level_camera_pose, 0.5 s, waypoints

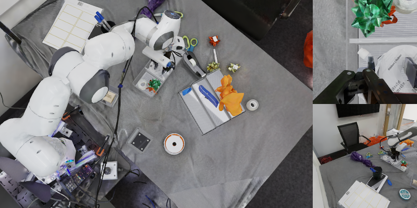R 23 1301 487, -14 92 -36, -78 13 62, 46. Camera 1351, 0 97 23, 100 0 0
R506825372486592464422513562046

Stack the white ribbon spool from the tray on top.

R507828373486592464422513561045
